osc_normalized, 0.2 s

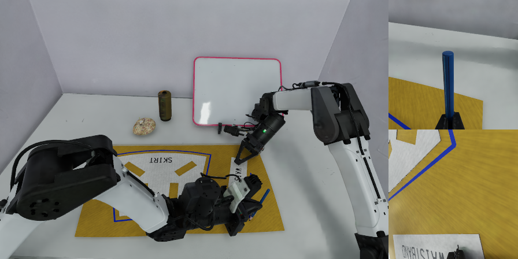R 372 -184 15, -39 66 -65, 60 -36 -72, 0. L 164 -178 74, 27 -94 -23, -96 -27 0, 6. Camera -178 16 620, 76 -6 -65, -5 -100 4

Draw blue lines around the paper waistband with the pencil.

[-0.002, 0.001, 0.000, 0.000, 0.000, 0.000, 1.00, 0.101, 0.098, -0.005, 0.030, -0.011, 0.062, 1.00]
